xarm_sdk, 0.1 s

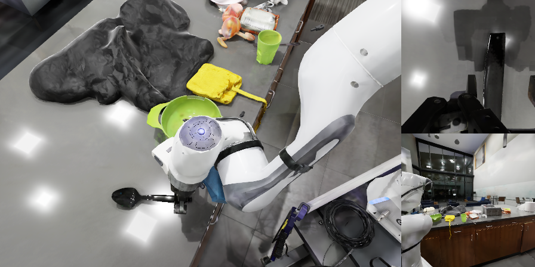R 260 588 39, 6 19 -98, -90 44 3, 46. Camera 36 618 746, 47 -21 -86, -43 -90 -1
arm.set_servo_cartesian([260.4, 587.9, 38.6, 178.3, 11.2, -116.3])
arm.set_gripper_position(467)

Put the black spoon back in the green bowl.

arm.set_servo_cartesian([266.1, 596.2, 25.5, 179.8, 12.1, -116.0])
arm.set_gripper_position(462)
